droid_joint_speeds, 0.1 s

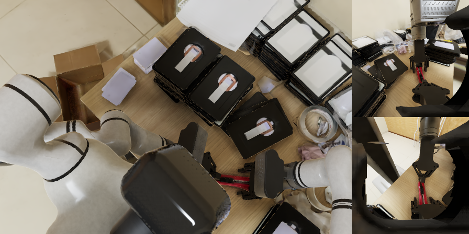R joints 51 111 -111 -48 -109 -85 74, 265 -52 21, -31 36 -88, 76 65 0, 52. L joints 19 -112 135 112 151 45 -148, 221 6 45, 38 -60 -71, -84 -54 0, 0. Camera 40 -37 1011, 21 22 -95, 73 -69 0

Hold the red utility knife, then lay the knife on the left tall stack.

[0.01, 0.00, 0.00, 0.06, 0.01, 0.02, -0.05, 0.17, -0.08, 0.08, 0.04, 0.00, 0.04, -0.06, -0.10, 1.00]
